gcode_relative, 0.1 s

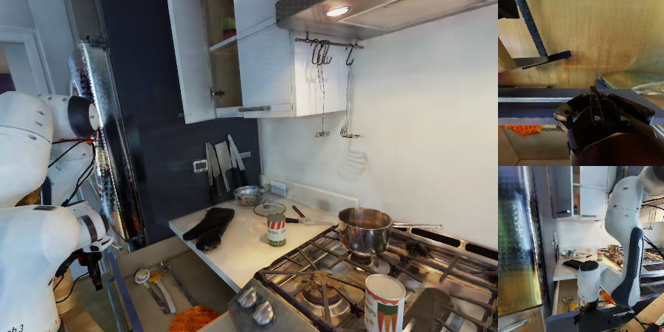R 227 414 -70, 1 -1 -100, 25 97 -1, 0. Camera -8 -572 552, 75 62 -24, 62 -78 -8

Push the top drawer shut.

G91 G1 X0.9 Y-0.1 Z-1.8 A0.0 B0.0 C0.0 S0.0
